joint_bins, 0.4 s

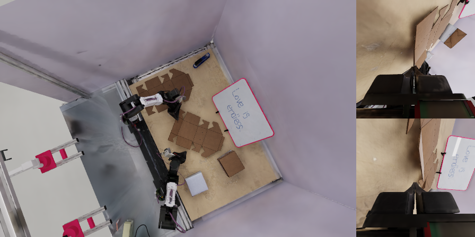R joints 56 76 17 23 11 -62, 228 -78 53, 60 55 -58, 64 11 76, 0. L joints 0 97 48 -21 47 -47, 293 162 71, 22 -73 -64, 53 -47 71, 2. Camera 236 43 1490, 4 8 -100, 89 -45 0

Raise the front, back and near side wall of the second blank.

121 156 150 135 122 124 0 128 128 128 128 128 128 0
